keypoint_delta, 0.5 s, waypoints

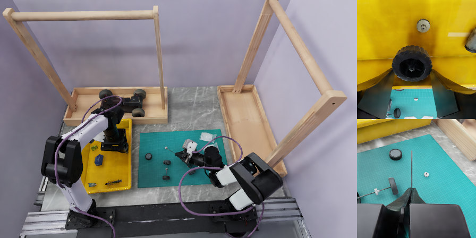R 3 887 406, -89 16 44, 42 -11 90, 1. L -268 905 460, -10 100 0, -6 0 100, 57. Camera 972, 1 82 57, 100 -1 0

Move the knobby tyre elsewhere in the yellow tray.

R500501500502497504498499496 L474500444501500490498501511
